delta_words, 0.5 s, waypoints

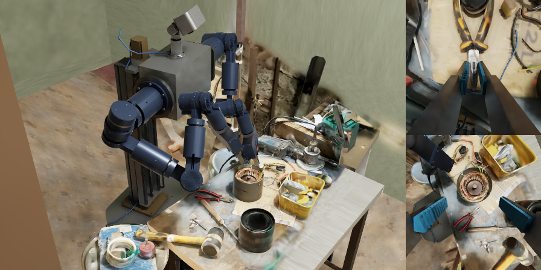R 126 1076 1437, 37 91 20, 47 0 -88, 81. L 243 1273 1636, 30 95 -5, -17 0 -99, 15. Base. Head 5 58. Camera 1295, 0 56 83, 100 0 0

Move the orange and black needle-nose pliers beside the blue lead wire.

R right 0 tipaway 0 close 1 L left 1 near 2 tipaway 0 open 14 B500500500 E499498
